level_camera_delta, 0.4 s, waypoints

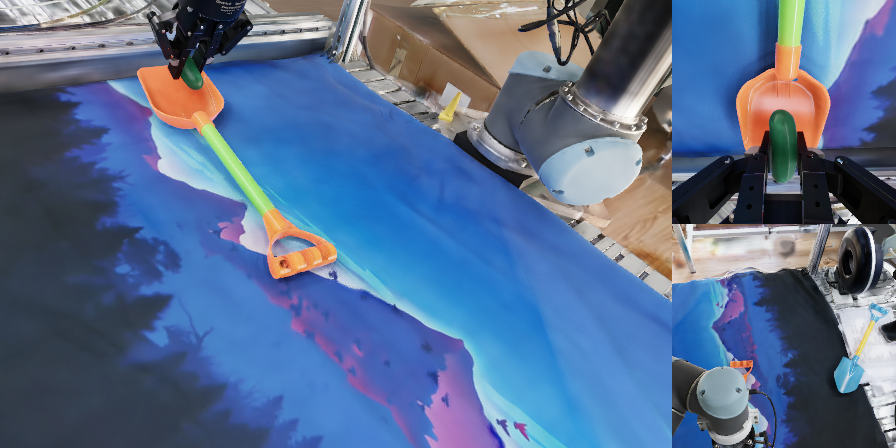R -104 359 705, -21 94 26, -77 1 -63, 25. Camera 430, 18 62 77, 96 -27 0

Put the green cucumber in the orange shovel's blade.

R500527502500500500475
